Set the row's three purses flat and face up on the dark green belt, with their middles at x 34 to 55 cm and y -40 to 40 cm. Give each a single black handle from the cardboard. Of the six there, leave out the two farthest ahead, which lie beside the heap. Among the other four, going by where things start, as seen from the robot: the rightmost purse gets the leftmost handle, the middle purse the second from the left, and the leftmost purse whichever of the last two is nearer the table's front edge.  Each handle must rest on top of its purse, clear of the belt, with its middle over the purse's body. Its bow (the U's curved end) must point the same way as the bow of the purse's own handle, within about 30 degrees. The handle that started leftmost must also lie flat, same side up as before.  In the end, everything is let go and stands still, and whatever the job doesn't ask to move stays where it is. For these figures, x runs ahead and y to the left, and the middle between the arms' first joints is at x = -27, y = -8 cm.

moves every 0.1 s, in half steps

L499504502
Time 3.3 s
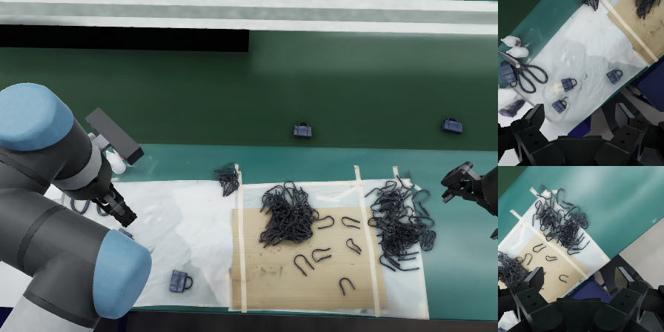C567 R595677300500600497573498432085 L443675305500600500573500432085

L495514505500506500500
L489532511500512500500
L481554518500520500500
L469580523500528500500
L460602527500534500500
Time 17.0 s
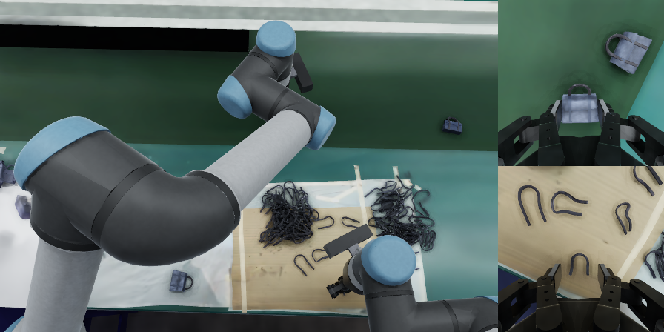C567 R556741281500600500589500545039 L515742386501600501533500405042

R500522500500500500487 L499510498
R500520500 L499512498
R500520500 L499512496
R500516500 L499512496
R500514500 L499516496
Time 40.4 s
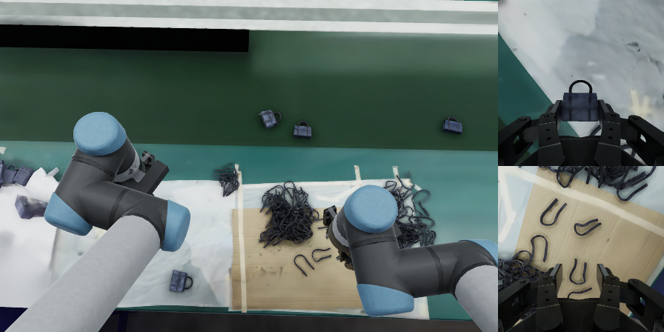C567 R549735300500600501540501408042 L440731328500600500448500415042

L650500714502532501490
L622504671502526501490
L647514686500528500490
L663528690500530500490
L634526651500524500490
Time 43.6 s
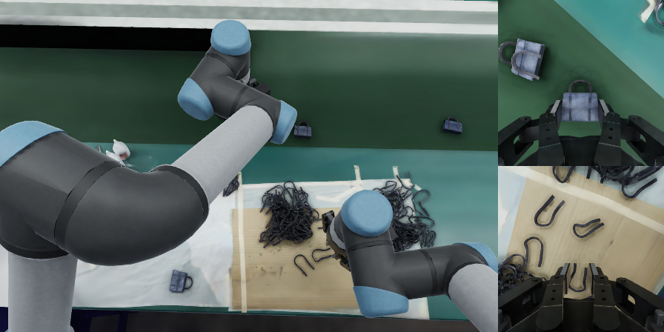C567 R549741300500600501540501408024 L492743387500600500422500437042

R501516498 L498504499
R501514498 L498504499
R500514500
R500514500
R500512500 L500502500
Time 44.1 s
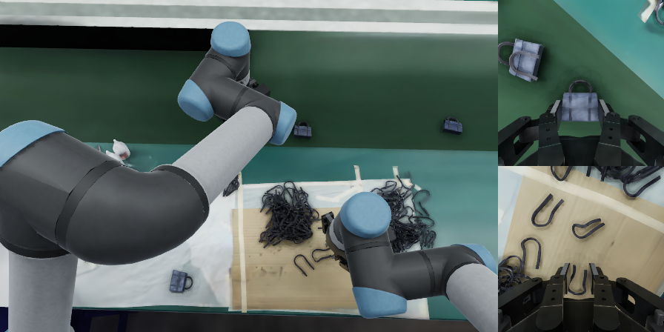C567 R549743299500600501540501408024 L492743387500600500422500437042

R500512500 L500502500
R500510500 L500504500
R501510498 L500506500
R501508498 L500506500
R501508498 L500506500
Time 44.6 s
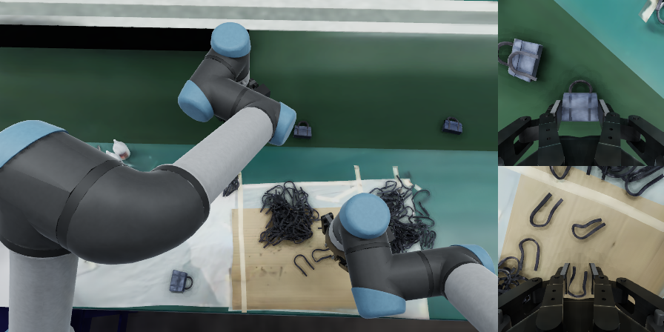C567 R549744299500600501540501408024 L492744387500600500422500437042

R500508500 L500506500
R500508500 L500508500
R500508500 L500508500
R500508500 L500508500
R500508500 L500506500
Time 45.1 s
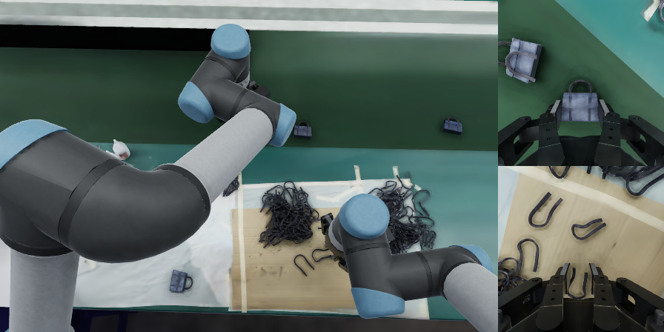C567 R549745299500600501540501408024 L492745387500600500422500437042

R500506500 L500504500
R500506500
R501506498
R501506498
R501504498
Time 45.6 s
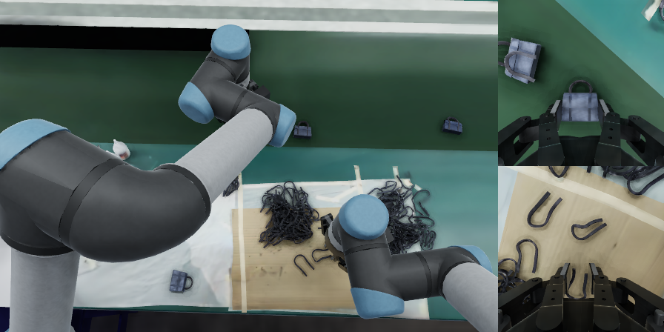C567 R549746299500600501540501408024 L492746387500600500422500437042

R500504500
hold
hold
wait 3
R500500500500500500476 L500500500500500500514
R500500500500500500476 L500500500500500500512
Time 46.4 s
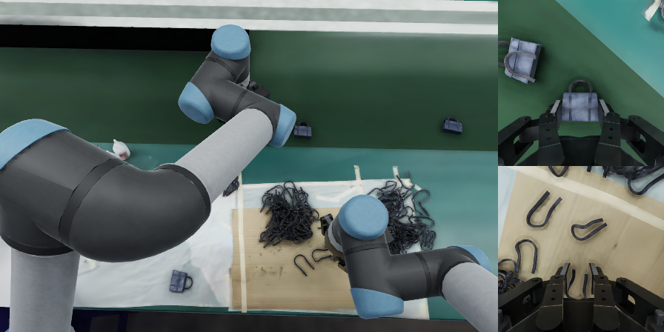C567 R549746299500600501540501408024 L492746387500600500422500437042

R500500500500500500476 L500500500500500500512
L500500500500500500512
R502496499500500500482 L500500500500500500512
R502496499500500500482
R502496499500500500482
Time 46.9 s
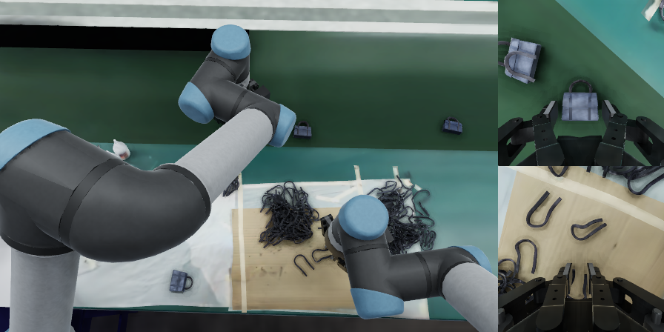C567 R549746299500600501540501408018 L492746387500600500422500437054

R501496498
hold
hold
hold
hold
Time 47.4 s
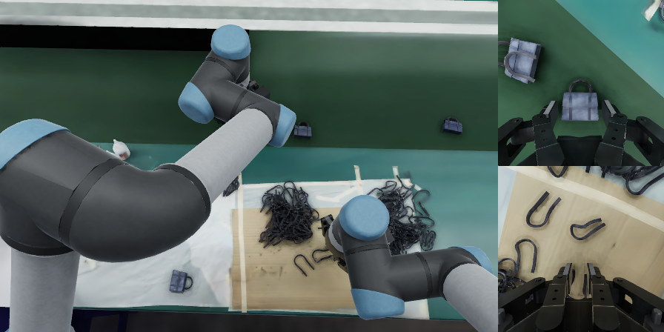C567 R549746299500600501540501408018 L492746387500600500422500437054

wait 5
R500484500 L500486500
R500468500 L500472500
R500446500 L500456500
R499430502 L501438502
R501428502 L501434504502500499506
R501432502 L503434505502500499506
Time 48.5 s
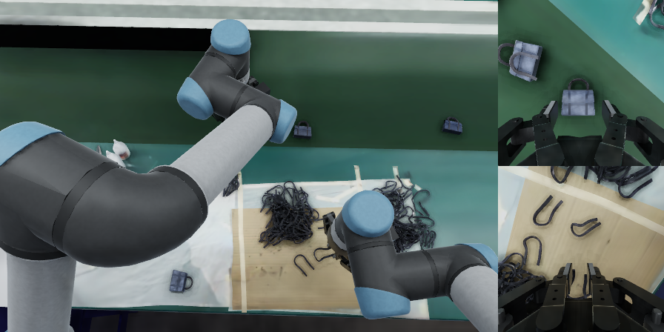C567 R549738299500600500540500408018 L491741386500600499422499437054

R501444502 L503444505502500499506
R499458502 L503454505502500499506
R499472504 L503464505
R499482504 L503474505
R499490504 L503478505
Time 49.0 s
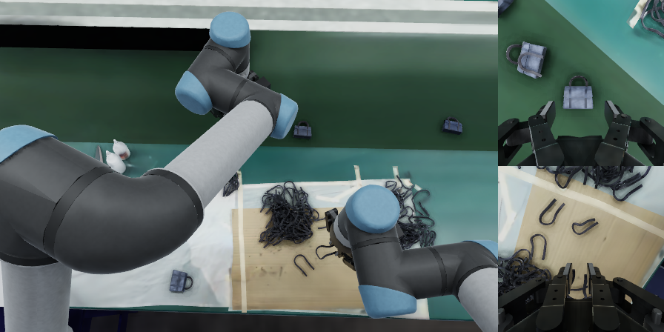C567 R550733299500600500540500408018 L491737386500600499422499437060

R499494504 L503482505
R499496502 L503484505
R499496502 L503486505
R499496502 L501490504
L501494502
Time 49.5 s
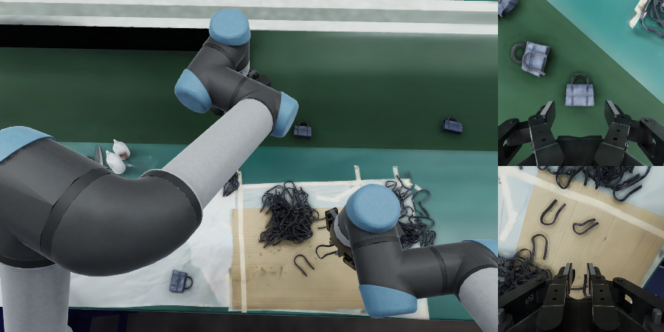C567 R550732299500600500540501408018 L492735387500600500422500437060

hold
hold
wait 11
L500500492
L503492472500494500500
L507482442500488500500
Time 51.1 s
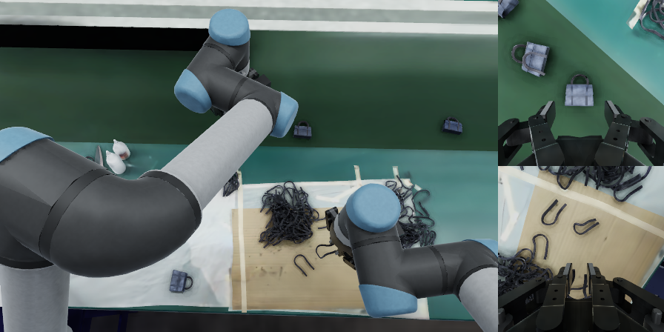C567 R549732299500600501540501408018 L492734386500600500423500437060

L513468404500480500500
L514456363500472500500
L510450323500466500500
L501448287500460500500
L488454259500454500500
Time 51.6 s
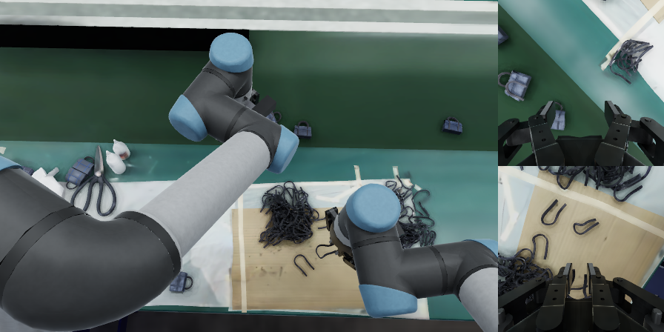C567 R549732299500600501540501408018 L493729364500600500433500426060

L471466238501450498500
L472478294501462498500
L456490285502460499500
L441506279502458501500
L422520264502452501500
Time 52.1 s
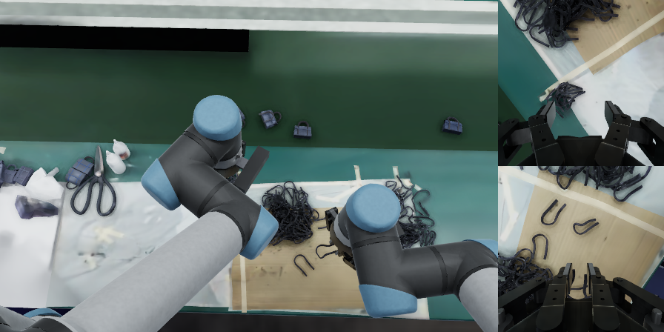C567 R549732299500600501540501408018 L487726330500600500452500412060

L434522313500462500500
L421534313500462500500
L412548319500462500500
L403560319500460500500
L399568326501460498500
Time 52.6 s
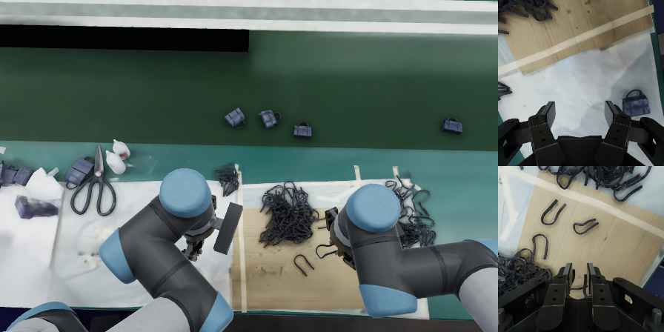C567 R549732299500600501540501408018 L475732301500600500471500404060

L404570348502464499500
L417562376502470499500
L437550411502478501500
L459532444500486500500
L477520469500492500500
